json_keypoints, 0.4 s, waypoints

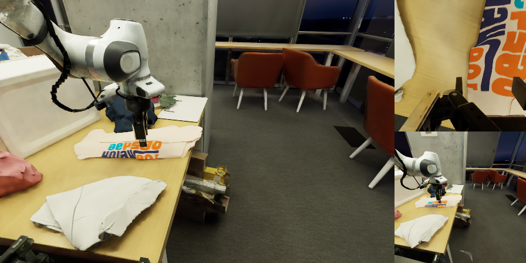R 705 38 77, 0 1 -100, 93 37 0, 63. Camera 199 -248 447, 83 17 -52, 21 -98 1
{"arm": {"points": [705.7, 37.1, 196.6, 666.7, 22.6, 76.6, 744.1, 53.1, 76.6]}}

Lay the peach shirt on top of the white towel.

{"arm": {"points": [697.4, 41.0, 151.4, 657.2, 29.5, 31.4, 737.7, 52.1, 31.4]}}
